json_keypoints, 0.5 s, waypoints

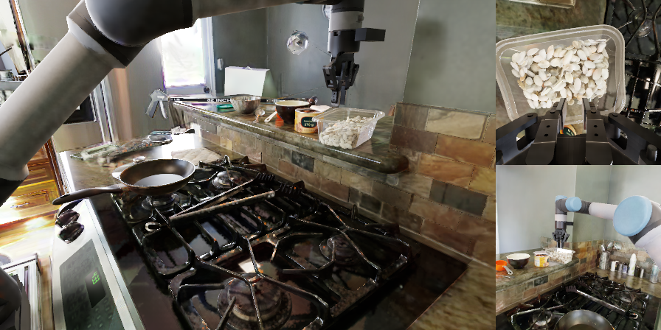R 805 -42 286, -1 -1 -100, -99 -12 1, 20. Camera 172 -536 392, 53 77 -35, 82 -57 -1
{"arm": {"points": [805.6, -41.0, 406.2, 824.8, -39.7, 286.1, 785.0, -44.6, 286.4]}}

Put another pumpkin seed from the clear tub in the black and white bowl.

{"arm": {"points": [804.2, -50.4, 408.2, 823.6, -49.0, 288.1, 783.7, -53.0, 288.3]}}
